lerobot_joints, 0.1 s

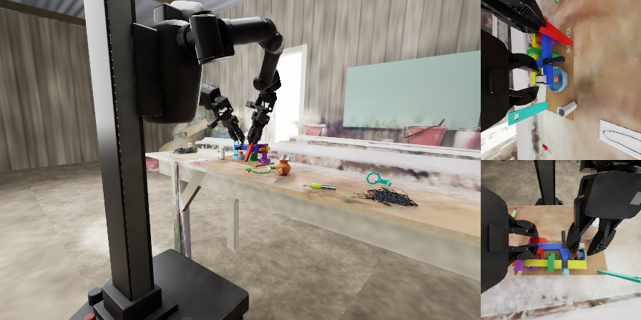R joints 69 -166 -43 -78 -81 35 49, 450 -80 116, -25 21 -94, 95 -14 -29, 17. L joints 119 144 106 -103 -65 -30 -69, 505 44 108, 51 -11 -85, 19 98 -1, 38. Camera -577 -840 258, 76 62 -18, 63 -77 0
{"right_j1.pos": 68.6, "right_j2.pos": -165.8, "right_j3.pos": -42.9, "right_j4.pos": -78.0, "right_j5.pos": -81.4, "right_j6.pos": 35.0, "right_j7.pos": 48.6, "right_grip.pos": 19, "left_j1.pos": 119.1, "left_j2.pos": 144.0, "left_j3.pos": 105.8, "left_j4.pos": -102.6, "left_j5.pos": -65.0, "left_j6.pos": -30.5, "left_j7.pos": -68.7, "left_grip.pos": 42}

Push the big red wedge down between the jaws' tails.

{"right_j1.pos": 69.6, "right_j2.pos": -163.7, "right_j3.pos": -45.7, "right_j4.pos": -79.0, "right_j5.pos": -78.6, "right_j6.pos": 37.2, "right_j7.pos": 48.8, "right_grip.pos": 5, "left_j1.pos": 119.1, "left_j2.pos": 144.0, "left_j3.pos": 105.8, "left_j4.pos": -102.6, "left_j5.pos": -65.0, "left_j6.pos": -30.5, "left_j7.pos": -68.7, "left_grip.pos": 42}
